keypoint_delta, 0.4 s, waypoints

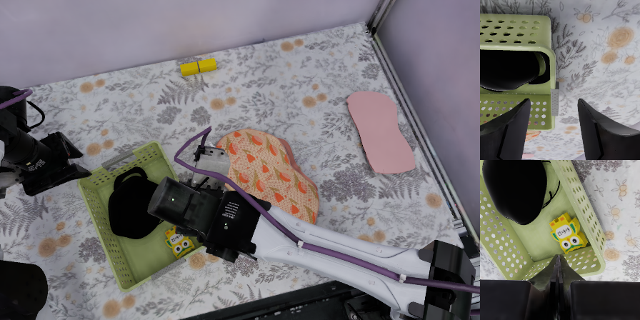R -108 625 104, -36 85 38, 92 39 -1, 0. L -358 642 221, 1 100 -1, -52 2 85, 47. Camera 772, 0 94 34, 100 0 0

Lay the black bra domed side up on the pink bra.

R389530469525501522526498519 L500497500497500507502501499
